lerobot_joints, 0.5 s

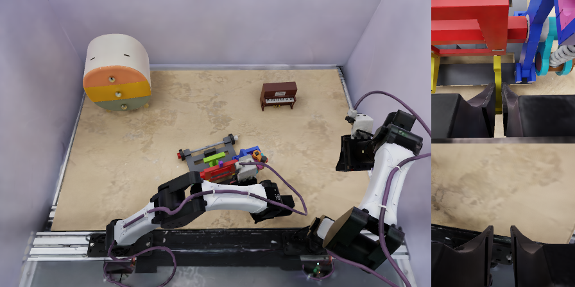R joints -32 67 65 -72 -21 -34, 196 -377 182, 40 17 -90, 11 -98 -14, 22. L joints -81 133 103 -77 -57 -109, 187 -68 57, 80 29 -53, 34 -94 -1, 8. Camera -162 13 966, 49 -1 -87, -1 -100 0
{"right_j1.pos": -32.4, "right_j2.pos": 67.1, "right_j3.pos": 65.1, "right_j4.pos": -72.4, "right_j5.pos": -21.4, "right_j6.pos": -34.3, "right_grip.pos": 25, "left_j1.pos": -80.8, "left_j2.pos": 133.3, "left_j3.pos": 103.2, "left_j4.pos": -76.7, "left_j5.pos": -57.0, "left_j6.pos": -109.2, "left_grip.pos": 9}

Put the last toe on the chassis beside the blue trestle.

{"right_j1.pos": -32.4, "right_j2.pos": 67.1, "right_j3.pos": 65.1, "right_j4.pos": -72.4, "right_j5.pos": -21.4, "right_j6.pos": -34.3, "right_grip.pos": 24, "left_j1.pos": -79.7, "left_j2.pos": 132.2, "left_j3.pos": 101.9, "left_j4.pos": -74.4, "left_j5.pos": -57.4, "left_j6.pos": -107.0, "left_grip.pos": 0}
